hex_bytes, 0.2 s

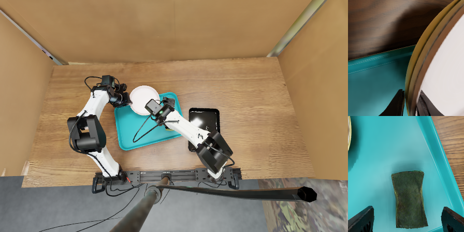R -41 828 286, 7 93 36, 99 -2 -14, 63. L -280 871 390, 34 92 19, 92 -37 11, 9. Camera 940, -1 94 33, 100 2 0

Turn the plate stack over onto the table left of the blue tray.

8008008008008008005448027FD7ED8117FF80DFFF
